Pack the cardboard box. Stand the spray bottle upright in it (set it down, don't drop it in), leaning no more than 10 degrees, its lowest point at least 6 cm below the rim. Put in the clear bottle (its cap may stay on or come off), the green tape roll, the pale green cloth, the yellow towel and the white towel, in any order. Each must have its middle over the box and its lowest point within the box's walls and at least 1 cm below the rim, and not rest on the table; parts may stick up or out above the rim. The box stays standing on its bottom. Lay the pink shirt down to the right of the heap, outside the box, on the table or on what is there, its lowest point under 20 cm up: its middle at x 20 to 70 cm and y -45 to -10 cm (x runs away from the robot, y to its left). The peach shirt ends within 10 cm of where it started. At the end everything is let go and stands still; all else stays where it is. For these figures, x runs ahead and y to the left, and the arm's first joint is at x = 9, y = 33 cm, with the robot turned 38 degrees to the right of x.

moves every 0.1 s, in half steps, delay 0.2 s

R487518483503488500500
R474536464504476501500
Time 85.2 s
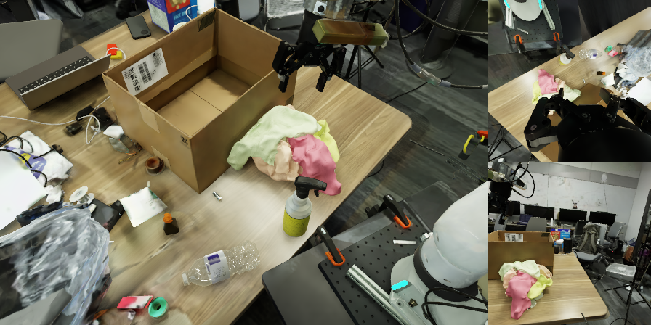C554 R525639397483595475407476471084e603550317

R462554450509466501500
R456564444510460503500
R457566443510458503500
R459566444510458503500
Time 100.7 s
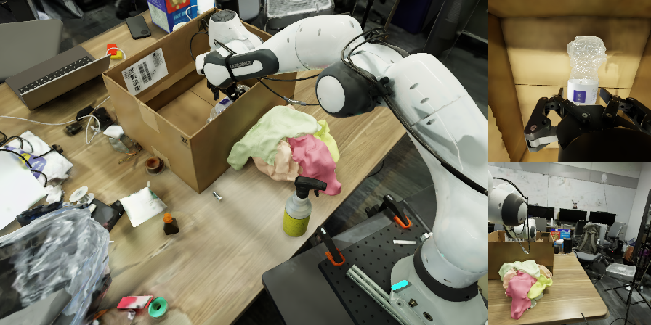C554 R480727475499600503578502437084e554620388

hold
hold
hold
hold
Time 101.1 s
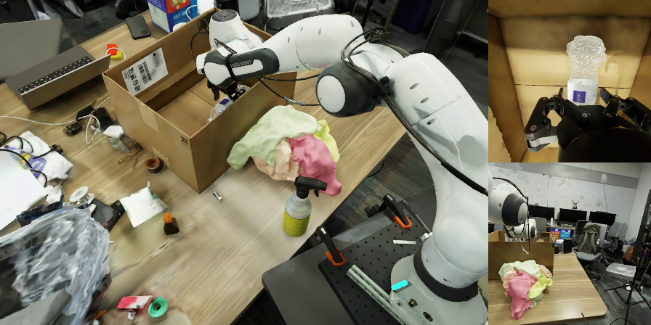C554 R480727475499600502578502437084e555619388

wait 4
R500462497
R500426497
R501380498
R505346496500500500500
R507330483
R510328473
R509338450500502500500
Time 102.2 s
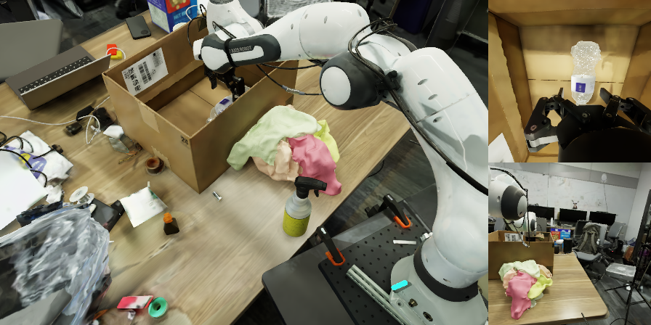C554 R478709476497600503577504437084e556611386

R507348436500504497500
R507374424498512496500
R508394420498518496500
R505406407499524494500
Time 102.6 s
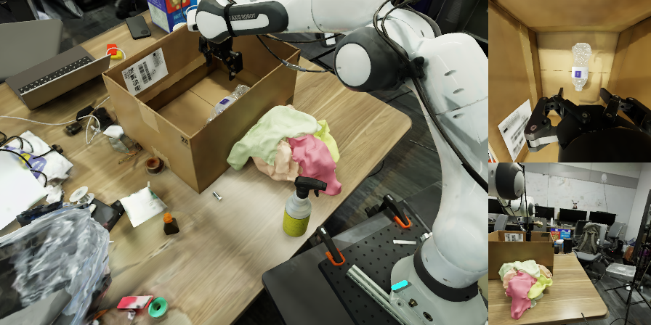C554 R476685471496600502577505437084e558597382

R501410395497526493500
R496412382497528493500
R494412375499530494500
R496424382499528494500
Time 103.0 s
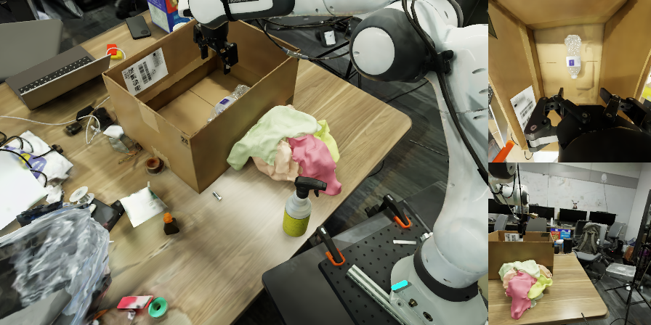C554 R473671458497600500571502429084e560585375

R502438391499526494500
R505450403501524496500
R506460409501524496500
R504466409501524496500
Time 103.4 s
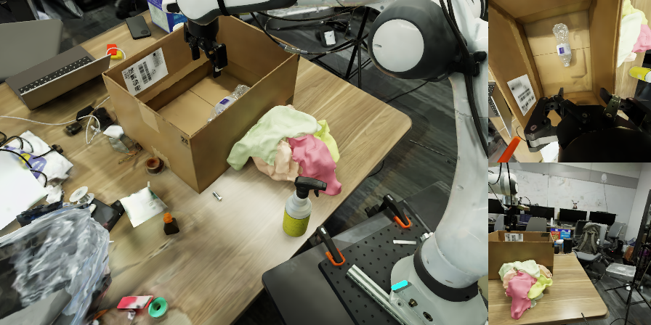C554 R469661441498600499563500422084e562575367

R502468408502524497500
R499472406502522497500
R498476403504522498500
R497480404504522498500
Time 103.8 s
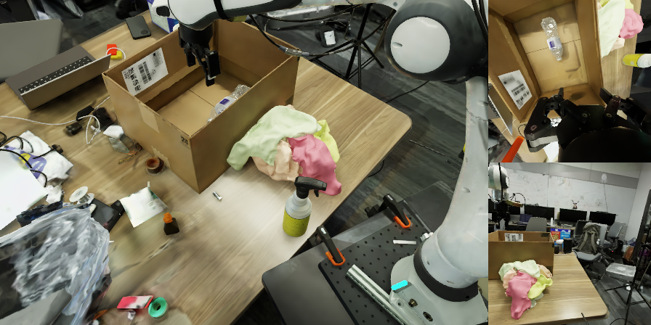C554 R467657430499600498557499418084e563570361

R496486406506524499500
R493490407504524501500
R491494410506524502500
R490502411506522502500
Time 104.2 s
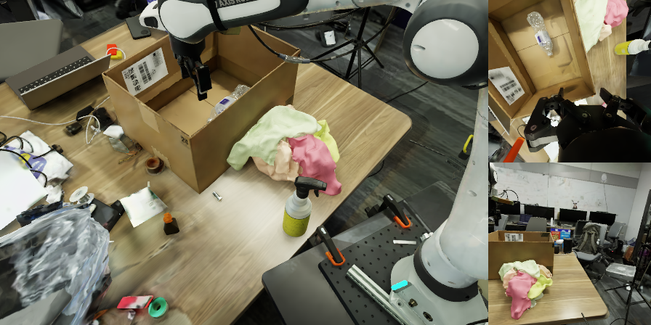C554 R465655415501600497550497413084e565566355

R488506413506522502500
R487510415506522502500
R488516417507524505500
R488522417507524505500
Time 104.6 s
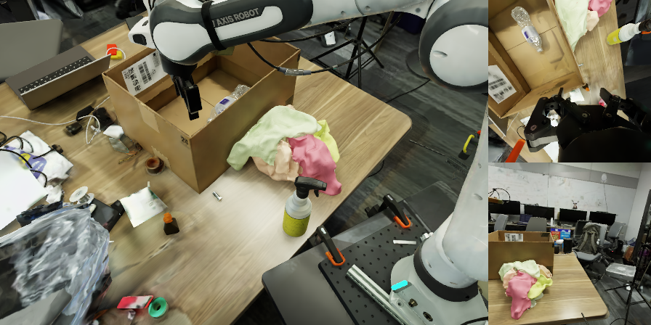C554 R462656400502600497543496410084e566563349

R488524420507524505500
R488530420505524503500
R487534422505524503500
R487536425507522505500
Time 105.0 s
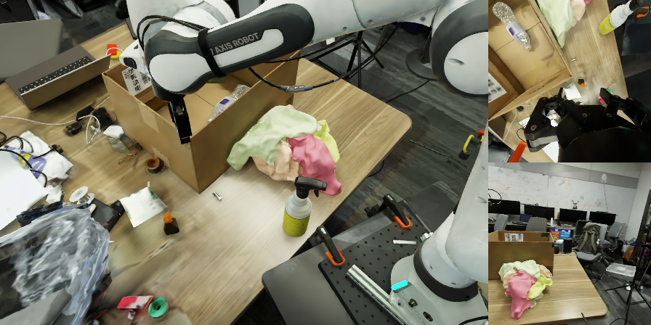C554 R459660387502600497534497406084e565561345

R488540427507522505500
R487544429507522505500
R486544434508522503500
R485548435508522503500
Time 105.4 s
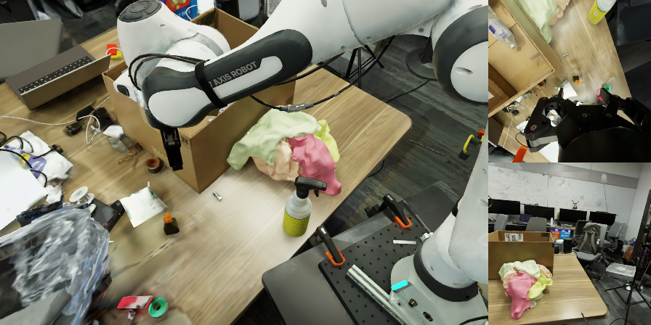C554 R456667373502600497526496403084e564561343

R482550436508520503500
R478554438508520503500
R475556438508520503500
R474556437508520503500
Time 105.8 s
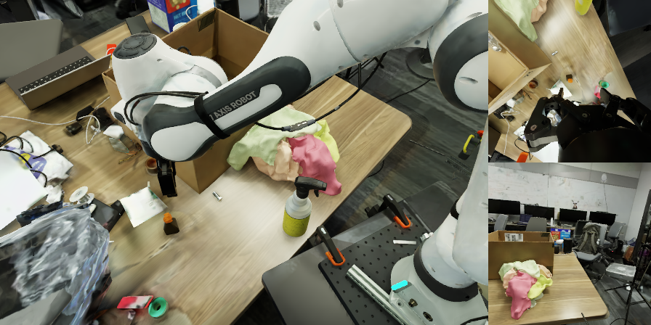C554 R455675360502600496516496401084e562562341

R473556439508520503500
R474556437508520503500
R474556437509518504500
R474554437508518506500
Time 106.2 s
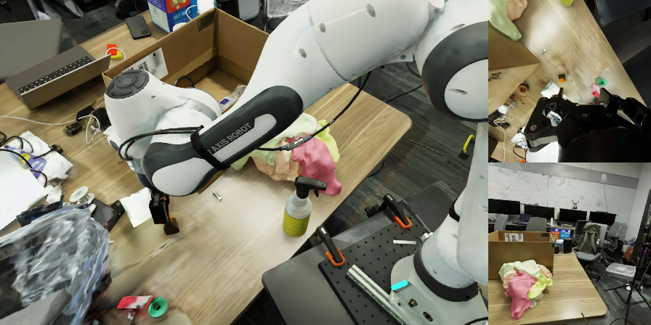C554 R453682350502600496508496400084e558564339

R472556436507518505500
R472556436507520505500
R473556439508520503500
R470556439508520503500
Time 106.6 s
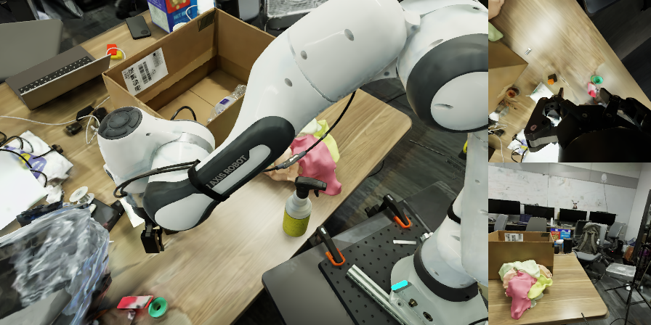C554 R450691336502600497499497400084e553567338

R467556440507520505500
R464554440508518506500
R460554442508518506500
R460550447507518505500
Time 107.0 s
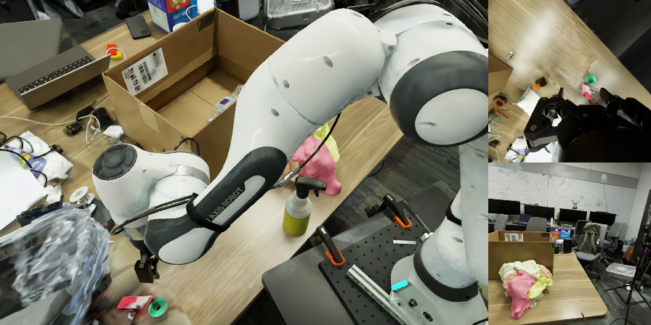C554 R449700324502600497491497400084e547570335

R459546454507516505500
R461538465507514505500
R465528480508510506500
R468522487508510506500
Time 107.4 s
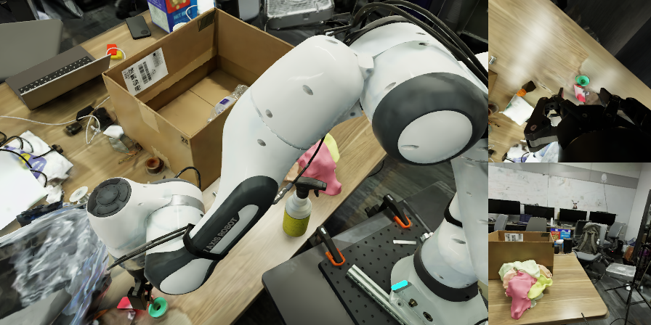C554 R447707315502600497484497401084e543574332

R470518491508508506500
R470516491507508505500
R471516492507508505500
R473516493507506505500
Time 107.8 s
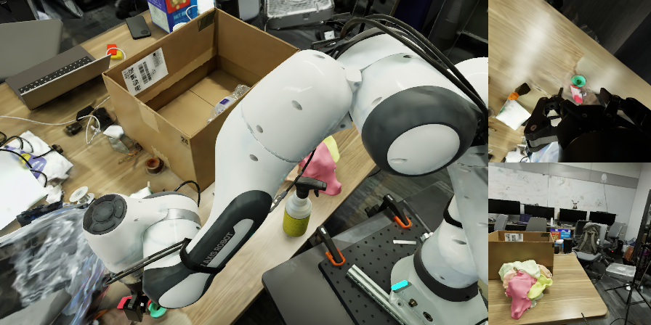C554 R446709311502600497481498402084e540576331

R473516493507506505500
R473516493507506505500
R473512496507506507500
R476510500507504507500
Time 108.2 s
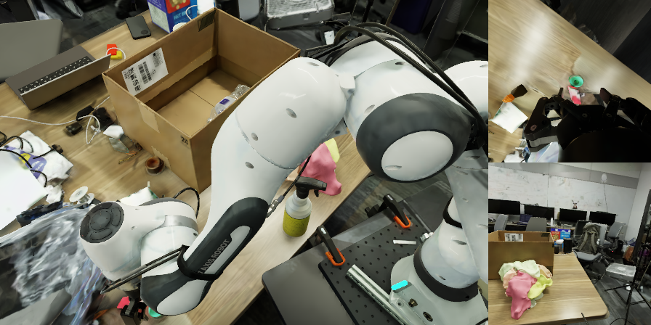C554 R445711309503600497479498402084e539578330

R478506504508504506500
R480504508507504505500
R479502509507502505500
R480502510507502505500
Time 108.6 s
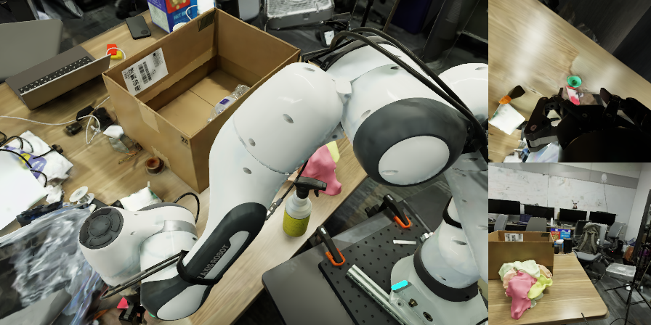C554 R444712308502600497478498402084e538579329

R481502509507502505500
R484504506507502505500
R489504502
R493502500
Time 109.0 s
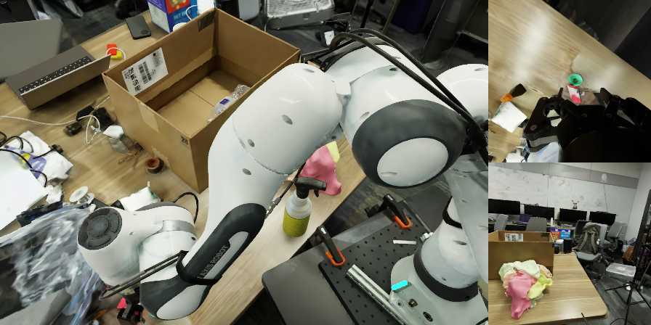C554 R443712309501600499478499403084e538579329

hold
hold
hold
hold
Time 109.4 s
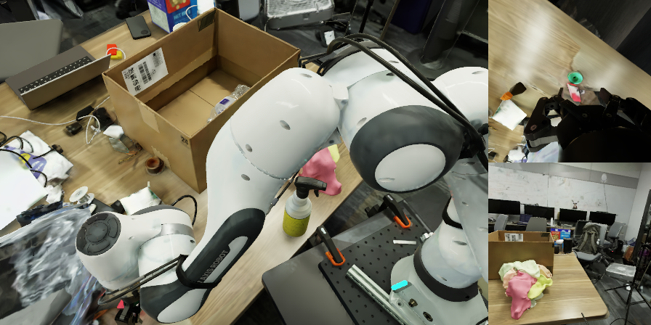C554 R441712309500600500477500403084e537580328

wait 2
R508528506
R513558509
R518580513
R519568508
R515562503
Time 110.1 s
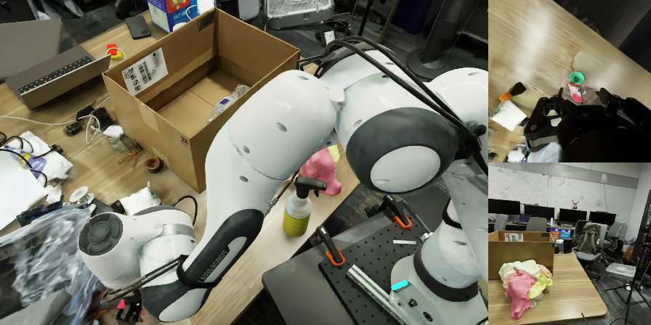C554 R442717310500600501477500403084e535582329

R510550500
R507542497
R504538498
R502524497
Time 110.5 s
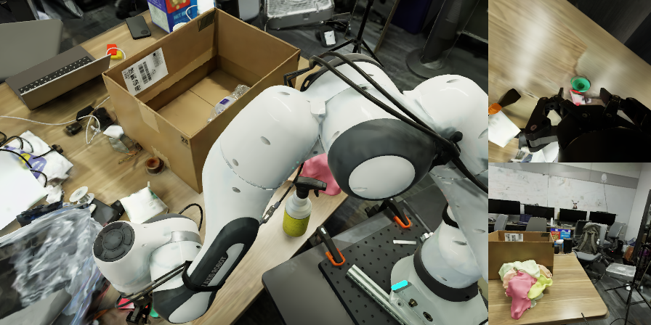C554 R444727311500600500477500403084e532586329

R501522498
R498518499
R497520500
R496520499
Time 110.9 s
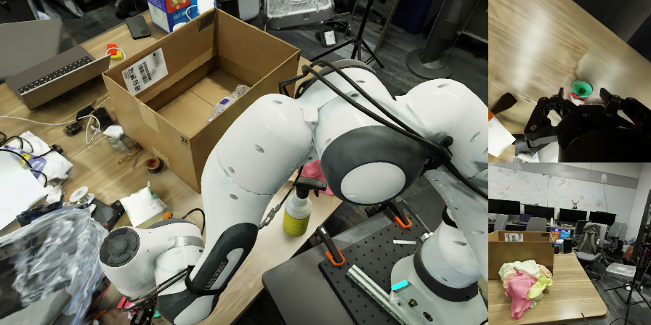C554 R444730311500600500478500403084e531588329

R496520499
R496520499
R496518499
R497512498500500500460
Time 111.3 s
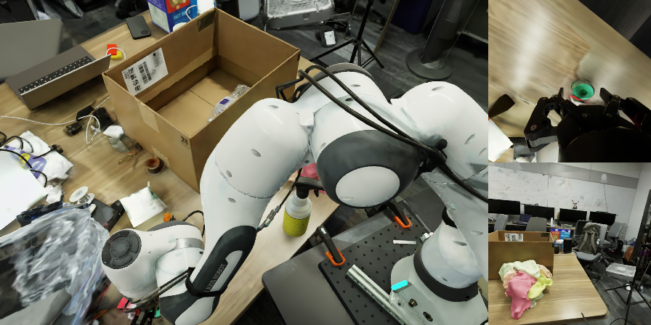C554 R444733311500600500478500403084e530590329

R497508498500500500460
R497504498500500500460
R497502500500500500460
R498502499500500500460
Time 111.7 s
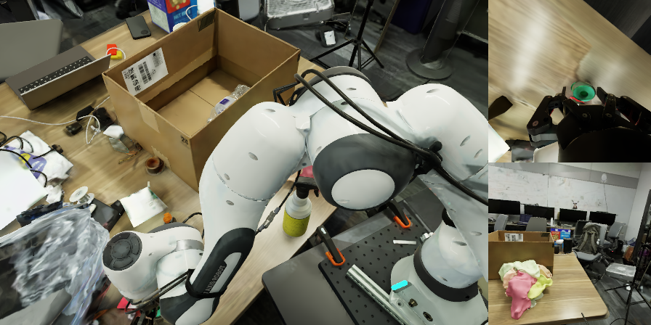C554 R444734311500600500478500403067e529591329

R498502499500500500460
R498502499500500500460
R498502499500500500460
R500502500500500500460
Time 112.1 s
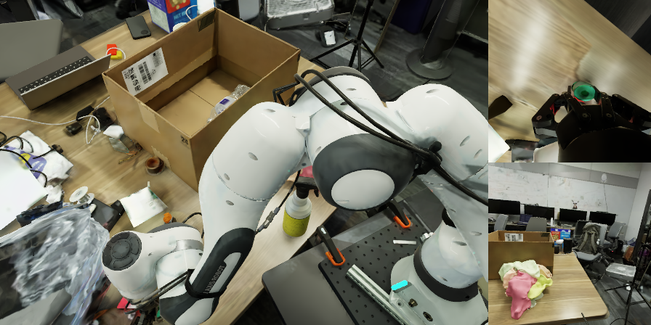C554 R444734311500600500478500403050e529591329

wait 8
R502466501
R500430503
R502394518
R508364533
R520356561
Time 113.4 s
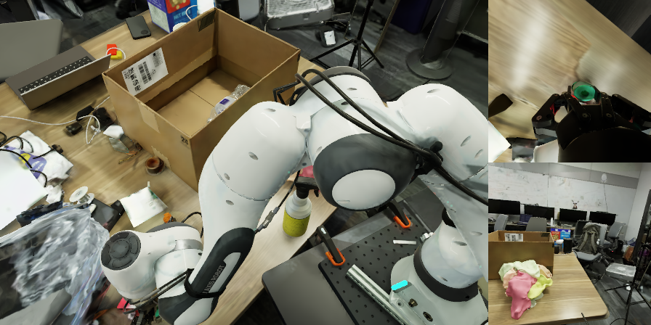C554 R442731311498600501478500403050e531589329

R532360582496496495490
R542370596496494495490
R547380603496494495490
R548386601495494494490
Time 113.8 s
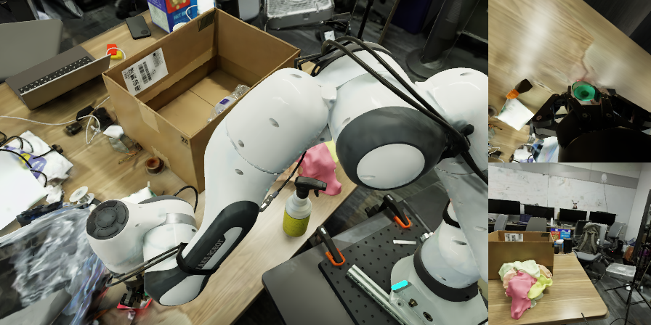C554 R439715320498600502477501403050e536581332

R547388595495494494490
R545388591495492494490
R544386590495492497490
R540386588495492497490
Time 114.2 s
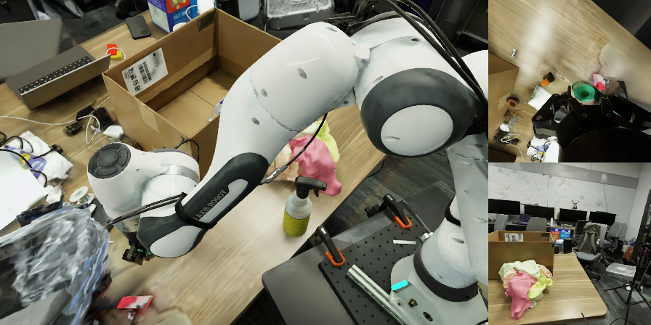C554 R441699341498600502478502402050e545573337

R538386588495492497490
R536386587495492497490
R530388588493492495490
R528388589493492495490
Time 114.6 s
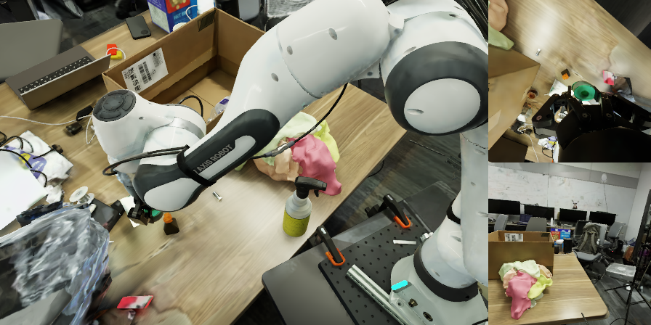C554 R444685357498600503480502402050e552568340

R525390589492492497490
R521392591494492498490
R521394594494492498490
R520408588494494498490
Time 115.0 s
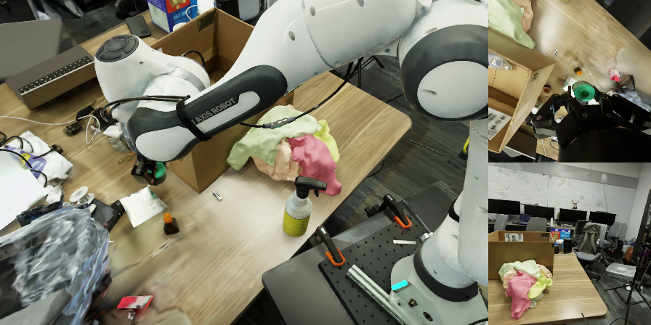C554 R446673371499600503481502402050e556566343

R519424580492494497490
R516438570492494497490
R513452571491492499490
R509462573491492499490
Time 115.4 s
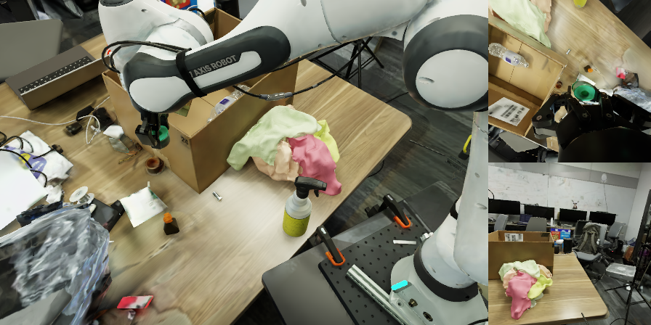C554 R448660389500600503482503402050e558566346

R507470576491492499490
R506480581491492499490
R505486582493494500490
R503490581493494500490
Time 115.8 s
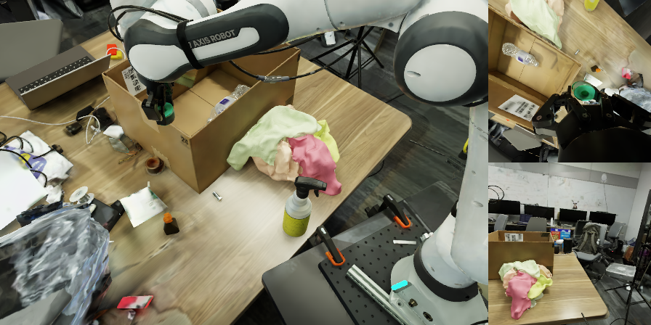C554 R450656400500600503484503401050e558567349

R503498581493494500490
R504504584493492500490
R503510581493492500490
R503520581493492500490
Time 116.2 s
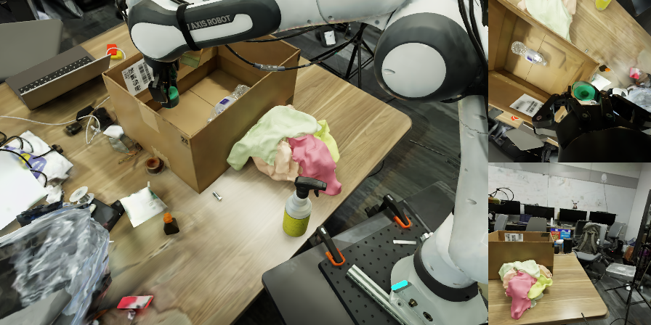C554 R451657415500600503485503401050e555572355

R502528580493492503490
R501532577495492504490
R502542573497492505490
R499548570498494506490
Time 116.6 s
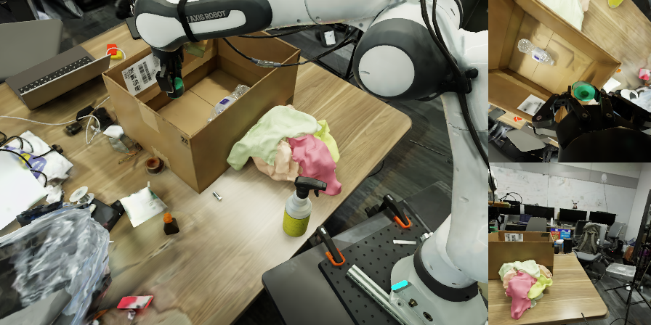C554 R452662426500600503486503401050e553578361

R496550568498494506490
R495556565501494506490
R496560564501492506490
R496560561501492506490
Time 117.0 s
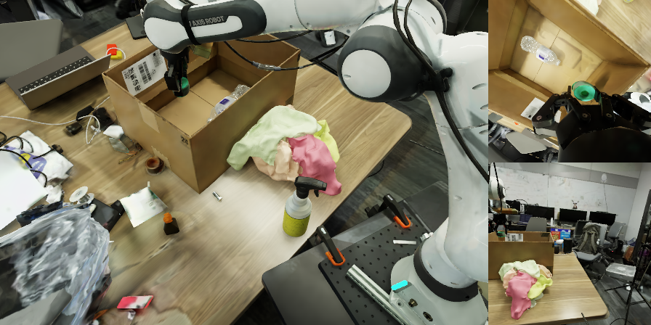C554 R453672437499600503487503401050e550585366

R496566556501492506490
R498568555501494506490
R498570550501494506490
R497574542501494506490
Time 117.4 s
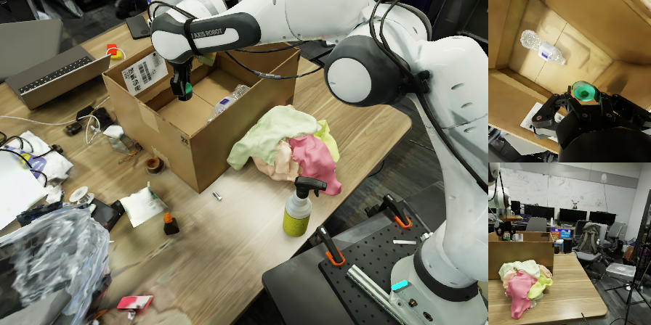C554 R453684445498600504488503401050e548592371

R497576535499494504490
R496576529
R495578524
R495578521
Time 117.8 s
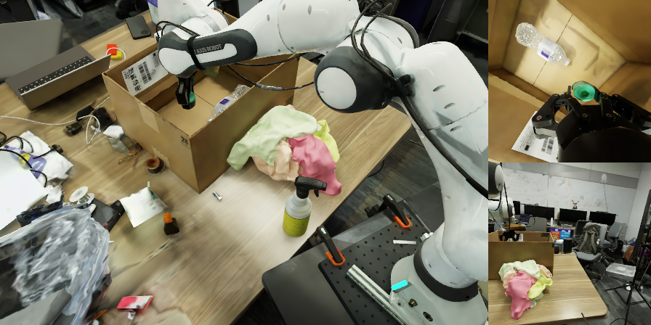C554 R454698449497600503489503401050e546600374

R496578517
R496578517
R497572515
R497562515
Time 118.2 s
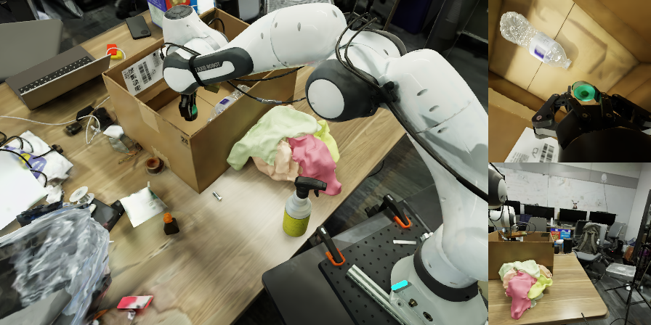C554 R454710450497600503490503401050e544607376

R495548514
R495526514
R494516515
R495512514
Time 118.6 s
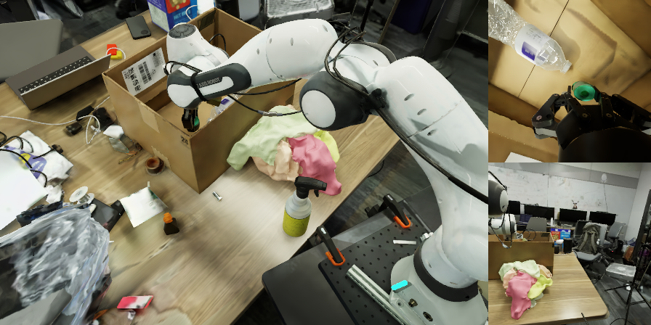C554 R454723450497600503490503401050e543614377

R495510514
R496512512
R496510512
R496506512
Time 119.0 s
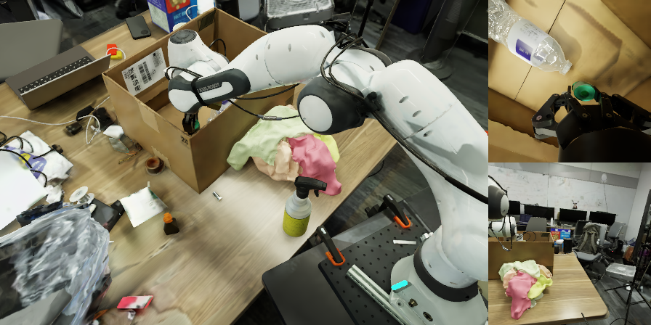C554 R454726450497600503490503401050e543617377

R496504512
R496506512
R496504512
R496498512502498501521
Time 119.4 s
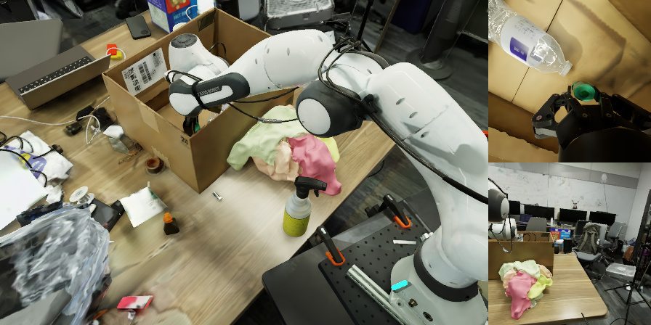C554 R454729450497600503490502401050e542619378

R496494512502498501521
R496490512502498501521
R497488510502498501514
R499490509500498500505
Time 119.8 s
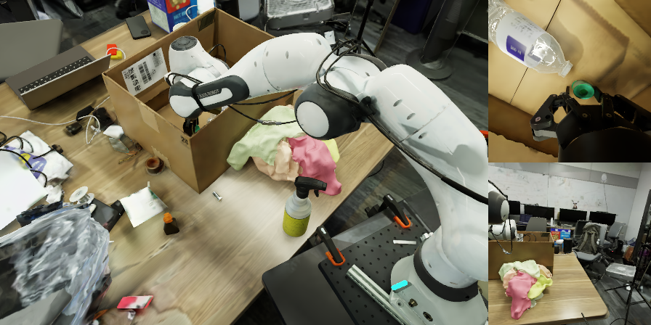C554 R453730450497600503490503401065e542621378

R500492507
R502496504
R504498501
R504500498
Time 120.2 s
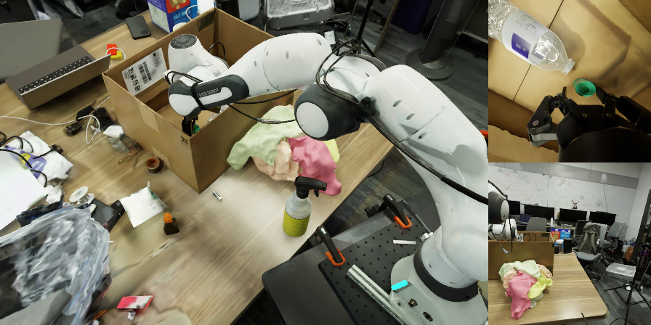C554 R453729452496600504490504401071e542621378

R504500498
hold
hold
hold
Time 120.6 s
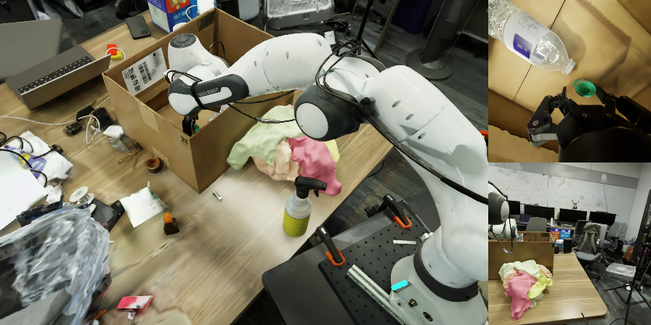C554 R453729452497600504491504400071e542621378

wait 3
R500462497
R500426497
R501380496
R503344492
